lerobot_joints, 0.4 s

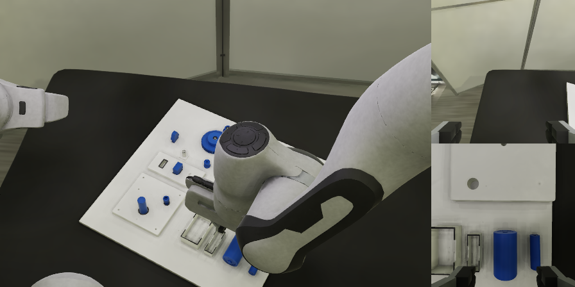R joints -4 23 41 -142 -36 155 136, 343 65 82, 0 0 -100, -39 -92 0, 53. L joints 95 36 -58 -126 119 185 -24, 518 482 209, 71 0 -71, 0 -100 0, 75. Camera -125 64 955, 61 5 -79, 9 -100 0
{"right_j1.pos": -4.0, "right_j2.pos": 22.6, "right_j3.pos": 40.9, "right_j4.pos": -141.7, "right_j5.pos": -35.9, "right_j6.pos": 154.8, "right_j7.pos": 136.4, "right_grip.pos": 68, "left_j1.pos": 94.9, "left_j2.pos": 35.6, "left_j3.pos": -57.7, "left_j4.pos": -125.5, "left_j5.pos": 119.4, "left_j6.pos": 184.9, "left_j7.pos": -24.3, "left_grip.pos": 97}

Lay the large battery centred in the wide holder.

{"right_j1.pos": 0.1, "right_j2.pos": 26.0, "right_j3.pos": 35.9, "right_j4.pos": -140.4, "right_j5.pos": -40.3, "right_j6.pos": 156.8, "right_j7.pos": 139.5, "right_grip.pos": 64, "left_j1.pos": 94.9, "left_j2.pos": 35.6, "left_j3.pos": -57.7, "left_j4.pos": -125.5, "left_j5.pos": 119.4, "left_j6.pos": 184.9, "left_j7.pos": -24.3, "left_grip.pos": 100}
